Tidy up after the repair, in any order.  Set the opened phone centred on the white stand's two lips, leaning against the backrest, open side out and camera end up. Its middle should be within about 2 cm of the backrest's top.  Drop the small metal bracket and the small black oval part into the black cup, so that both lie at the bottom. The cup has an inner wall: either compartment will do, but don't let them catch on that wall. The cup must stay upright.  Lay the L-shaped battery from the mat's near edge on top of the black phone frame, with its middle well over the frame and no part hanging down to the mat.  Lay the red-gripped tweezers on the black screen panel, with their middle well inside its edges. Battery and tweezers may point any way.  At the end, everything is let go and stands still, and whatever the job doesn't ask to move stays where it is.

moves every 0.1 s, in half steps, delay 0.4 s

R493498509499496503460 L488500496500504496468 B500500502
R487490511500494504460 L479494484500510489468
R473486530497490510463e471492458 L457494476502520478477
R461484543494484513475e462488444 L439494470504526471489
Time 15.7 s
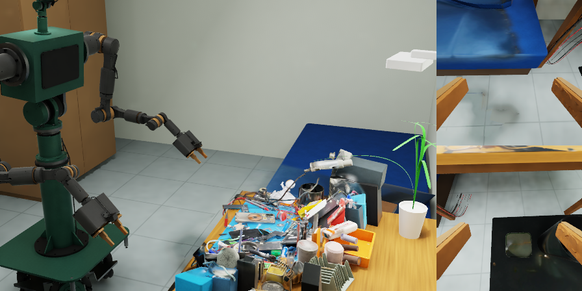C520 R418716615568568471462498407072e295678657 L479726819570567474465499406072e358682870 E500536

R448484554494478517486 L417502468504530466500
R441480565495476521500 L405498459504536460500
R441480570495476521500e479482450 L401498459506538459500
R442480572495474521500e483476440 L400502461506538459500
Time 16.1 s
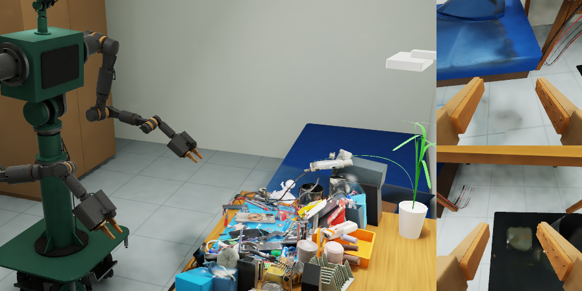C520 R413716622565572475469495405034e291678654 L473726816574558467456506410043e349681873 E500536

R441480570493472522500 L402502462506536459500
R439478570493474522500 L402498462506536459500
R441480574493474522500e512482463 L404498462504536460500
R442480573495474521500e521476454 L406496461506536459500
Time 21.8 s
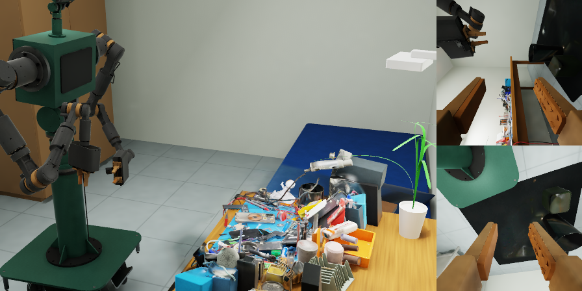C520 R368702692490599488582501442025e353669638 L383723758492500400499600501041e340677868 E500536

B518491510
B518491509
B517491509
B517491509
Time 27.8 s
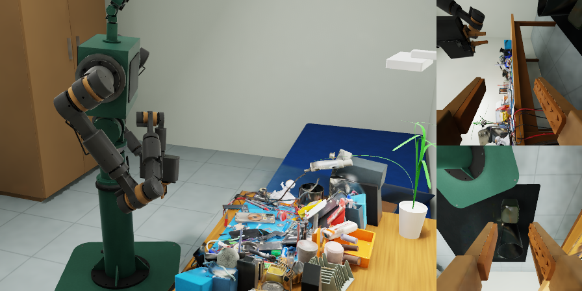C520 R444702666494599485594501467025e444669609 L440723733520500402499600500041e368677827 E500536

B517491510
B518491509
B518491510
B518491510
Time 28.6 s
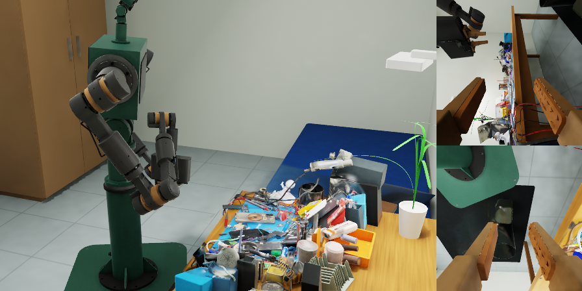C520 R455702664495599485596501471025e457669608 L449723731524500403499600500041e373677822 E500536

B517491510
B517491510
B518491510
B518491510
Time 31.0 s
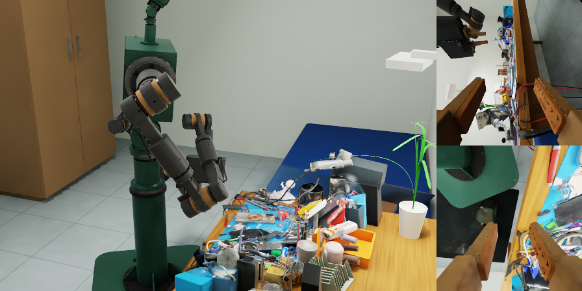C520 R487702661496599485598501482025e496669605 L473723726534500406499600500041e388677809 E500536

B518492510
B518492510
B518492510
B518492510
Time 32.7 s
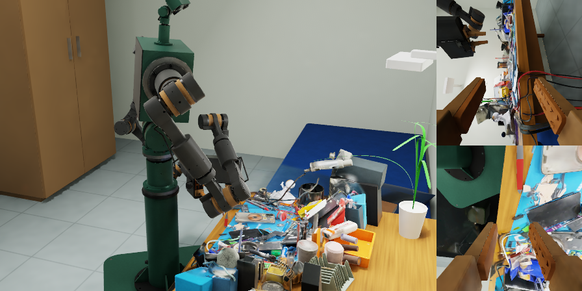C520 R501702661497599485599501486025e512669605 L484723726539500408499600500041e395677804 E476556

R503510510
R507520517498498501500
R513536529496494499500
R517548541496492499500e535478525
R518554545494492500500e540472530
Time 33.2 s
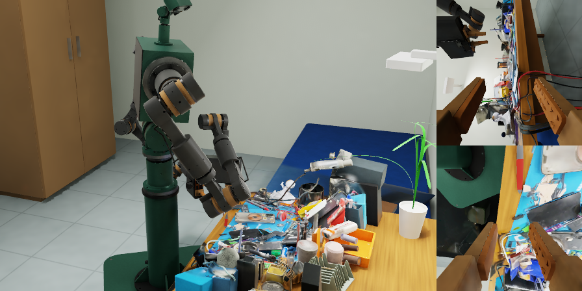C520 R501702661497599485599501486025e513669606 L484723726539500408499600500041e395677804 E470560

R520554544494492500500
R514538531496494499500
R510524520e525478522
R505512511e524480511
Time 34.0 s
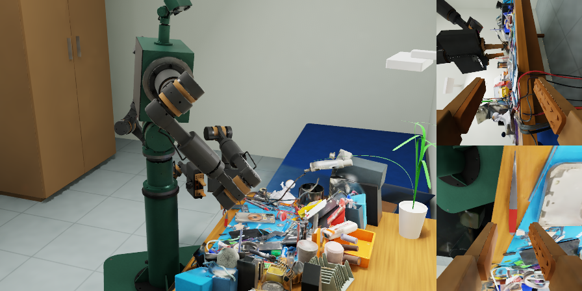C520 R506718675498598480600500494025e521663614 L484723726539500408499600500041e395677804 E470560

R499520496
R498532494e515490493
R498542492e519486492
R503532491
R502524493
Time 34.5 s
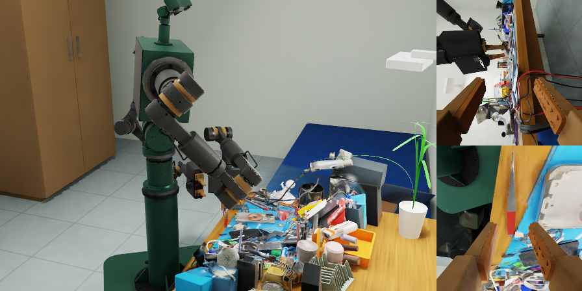C520 R506720675499598480600500494025e522662614 L484723726539500408499600500041e395677804 E470560

R501516496
R499508496e522482504
R499504498e527476506
R504502499
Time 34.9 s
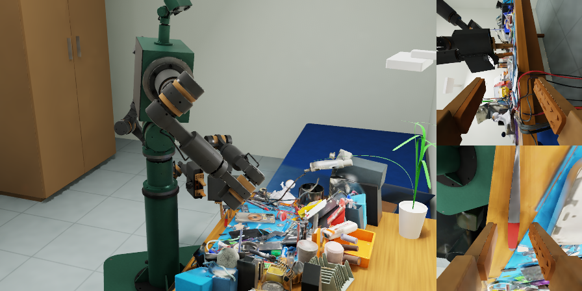C520 R506727673499598480600500494025e524661613 L484723726539500408499600500041e395677804 E470560

R502500499498500501480
R500500500498500501480
R500500500500500500489
hold
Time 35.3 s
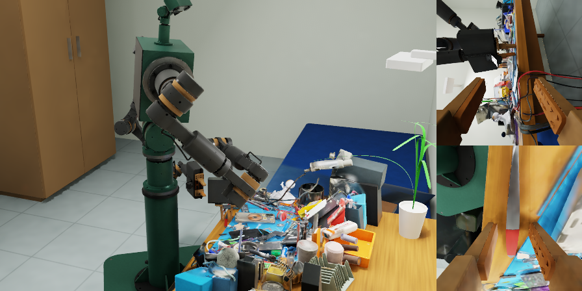C520 R506729673499598480600500494025e527659613 L484723726539500408499600500041e395677804 E470560

hold
hold
R500494500
R500488500
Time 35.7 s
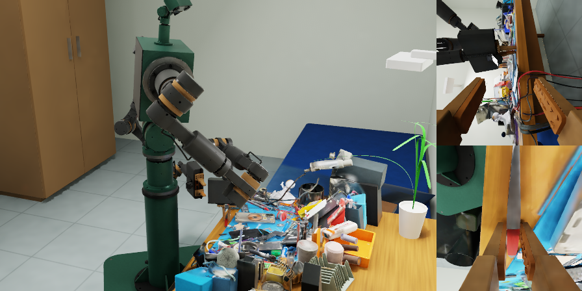C520 R506729673498598479600500493009e527659613 L484723726539500408499600500041e395677804 E470560

R504472499e524478503
R507460496e530474501
R511464497
R508474498
R506488498
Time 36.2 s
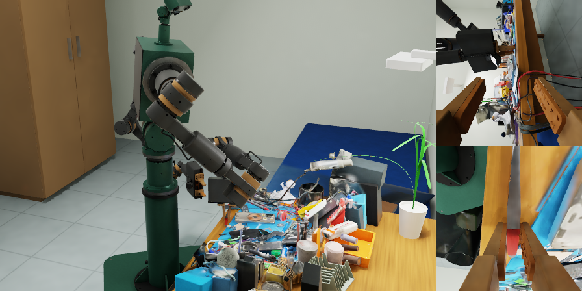C520 R506727672498598479600500494009e528658613 L484723726539500408499600500041e395677804 E470560

hold
hold
hold
hold
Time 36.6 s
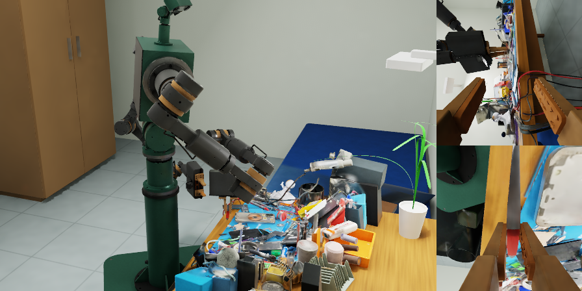C520 R508721672499598479600500494009e531654613 L484723726539500408499600500041e395677804 E470560

R503500491500512500491
R507500481500522500491
R514502464500540500491
R521502452500556500491
R523504445500562500491
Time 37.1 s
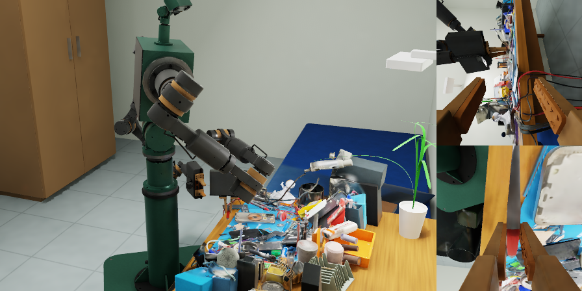C520 R508720672498598479600500492009e531654612 L484723726539500408499600500041e395677804 E470560

R523504443500564500491
R522504441500564500491
R524504443500564500491e462518422
R524508447501556502491e460516430
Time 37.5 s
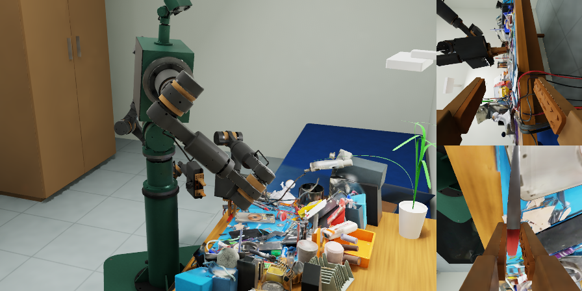C520 R512721664491598481591500459009e530657601 L484723726539500408499600500041e395677804 E470560

R522512454501548502491
R519520467498530501491
R517526480498512501491
R510518491
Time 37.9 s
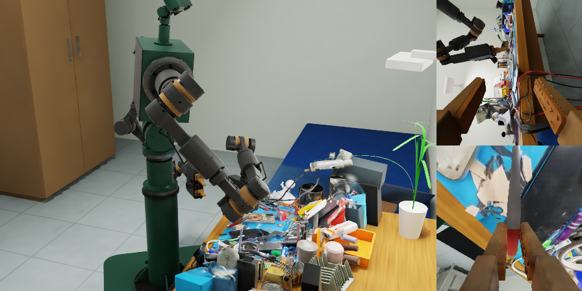C520 R517721652483598487562500421009e524660585 L484723726539500408499600500041e395677804 E470560

R501510498
R500506500500500500514
R500502500500500500513
R500500500500500500508
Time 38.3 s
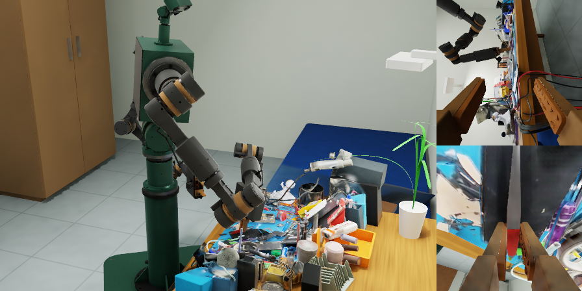C520 R520725646481598490545500411009e520660577 L484723726539500408499600500041e395677804 E470560

hold
hold
hold
hold
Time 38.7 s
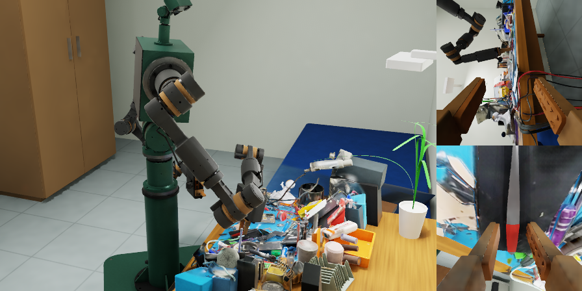C520 R521726646481598490545500410022e520660577 L484723726539500408499600500041e395677804 E470560

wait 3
R502490499
R504480501
R507470515499512496522
R508464525496524493522
R504470543494540487513
R502480556490554482500
R500484561490560482500
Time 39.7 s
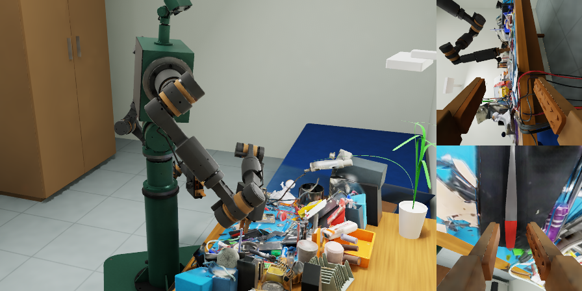C520 R521724646481598490543499410026e521660578 L484723726539500408499600500041e395677804 E470560

R496486564490564482500
R496488564490564482500e470528586
R497486566490562482500e466524594
R497492566490564482500
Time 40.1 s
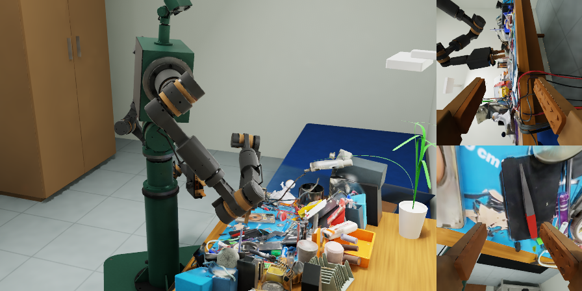C520 R523718655488599489509490401044e521663588 L484723726539500408499600500041e395677804 E470560

R497496568490564482500
R498502563488564483500
R497504568490564480500
R499506565490564480500
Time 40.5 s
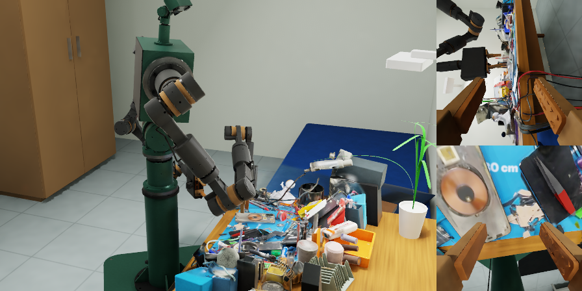C520 R523715668497599484458484411044e515668607 L484723726539500408499600500041e395677804 E470560

R500508563488564483500
R500506561488560483500e461480591
R499506559491556484500e461474587
R496504543495542489500
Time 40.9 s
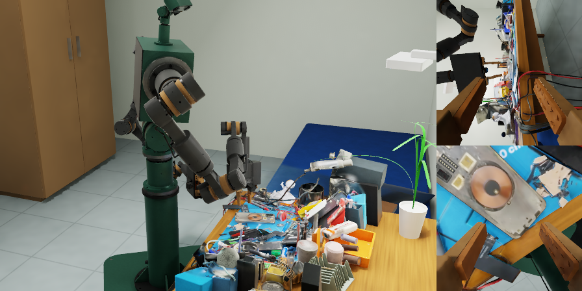C520 R524716682502597476417488445044e509667626 L484723726539500408499600500041e395677804 E470560

R498502528496526493500
R500500515497512497500
hold
hold
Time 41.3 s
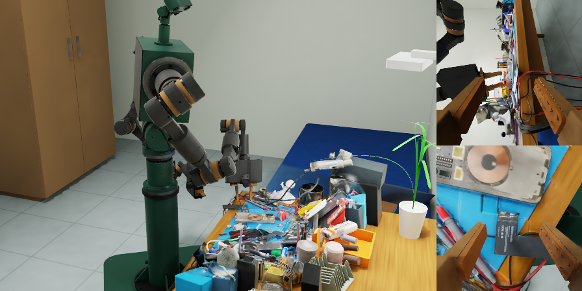C520 R524718694501594467401497486044e502663643 L484723726539500408499600500041e395677804 E470560

hold
hold
R501510496
R502520493
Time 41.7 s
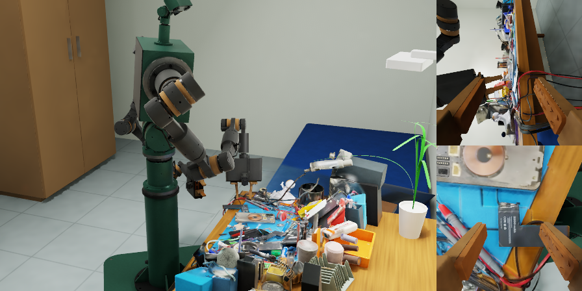C520 R524718696501594465400499495044e500661647 L484723726539500408499600500041e395677804 E470560

R503534491500498500500
R506544486
R504536486
R501528489
R500518494
R501508496
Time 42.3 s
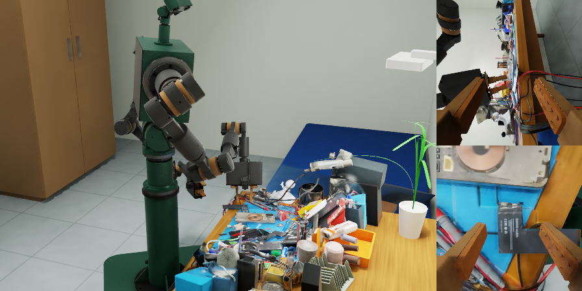C520 R525723695501594466400499495044e500662646 L484723726539500408499600500041e395677804 E470560

R501504498
hold
R500502500500498500472
R500502500500498500472
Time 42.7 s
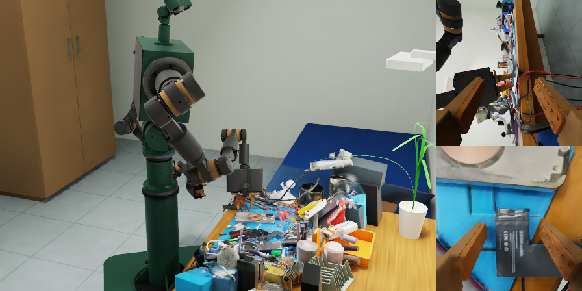C520 R525728693501594466400499495044e500663644 L484723726539500408499600500041e395677804 E470560

R499500498500500500481
R500500500500500500487
R500502500500500500487
R500500500500500500487
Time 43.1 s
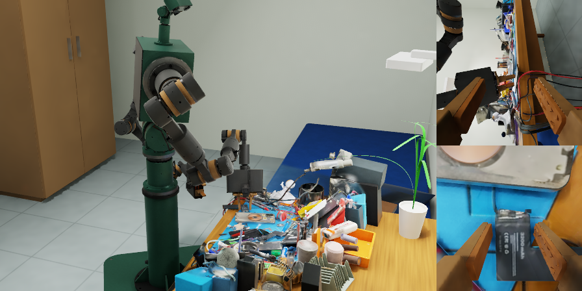C520 R525728693501594466400499494032e500664644 L484723726539500408499600500041e395677804 E470560

R500492500
R500486500
R504472499
R505460496
R505464496
R506472498
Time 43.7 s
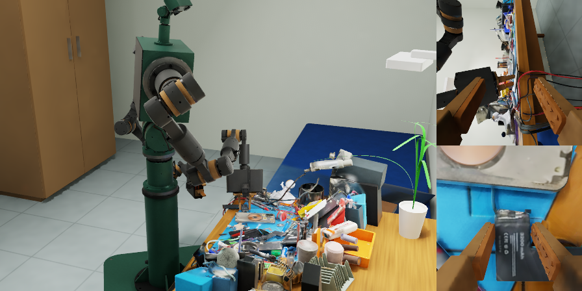C520 R525728693501594466400499494029e500664644 L484723726539500408499600500041e395677804 E470560

R502486499
hold
hold
hold
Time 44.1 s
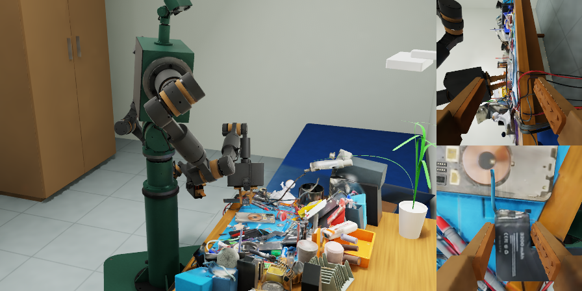C520 R526721692502594465400499494029e501663644 L484723726539500408499600500041e395677804 E470560

R508498491498494501490
R512494484498486499490
R524488470495476497490
R533484457493466498490
R542482446491458497490
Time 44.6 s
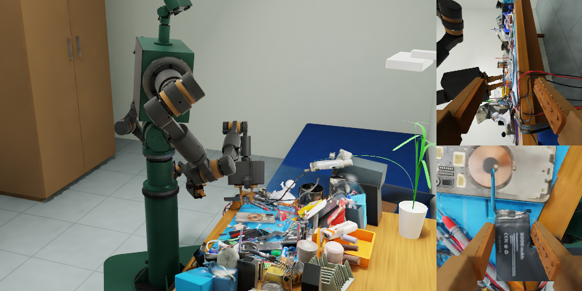C520 R527719692502594465400499493029e502663643 L484723726539500408499600500041e395677804 E470560

R548480437491454497490
R553484432491456497490
R555490425491456497490
R559498418491458497490
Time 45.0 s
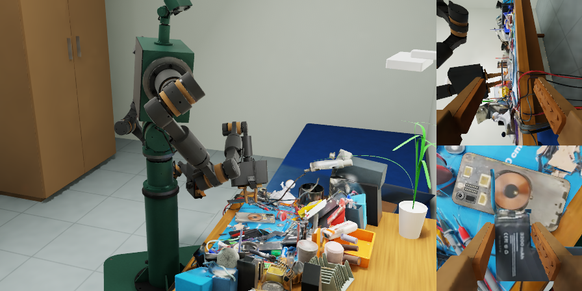C520 R532717684511592463404500472029e506664636 L484723726539500408499600500041e395677804 E470560

R563500416491460497490e526504405
R562504414491462497490e521500402
R563506410491462497490
R557506418491466497490
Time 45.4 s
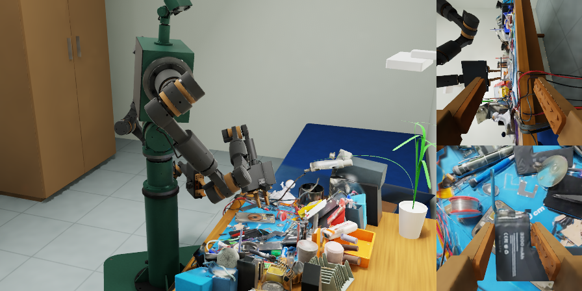C520 R543714669526589463420498440029e514666621 L484723726539500408499600500041e395677804 E470560

R550504429493472498490
R534504448495480497490
R523502466495488497490
R510500484498494501490
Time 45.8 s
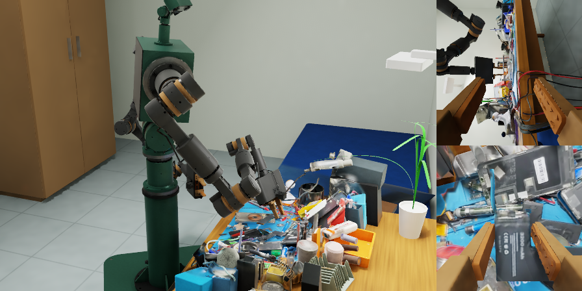C520 R557715651538586467441495419029e520665600 L484723726539500408499600500041e395677804 E470560

R503500495
hold
hold
hold
